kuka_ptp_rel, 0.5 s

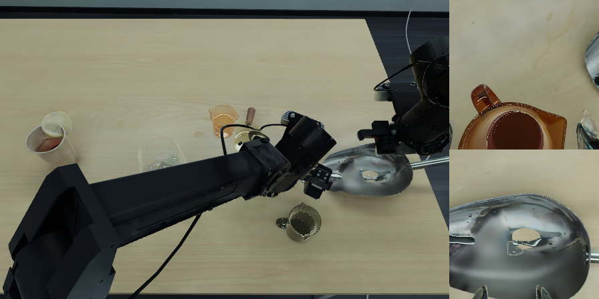R joints 0 102 85 -62 0 0, 374 -306 109, 16 0 -99, 0 -100 0, 32. L joints -54 130 102 -26 -16 -18, 377 -125 53, 52 -29 -80, -49 -87 -1, 86. Camera 75 11 600, 53 -1 -85, -1 -100 0

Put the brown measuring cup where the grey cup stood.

R: GRIP(87.5)
L: GRIP(61.7)
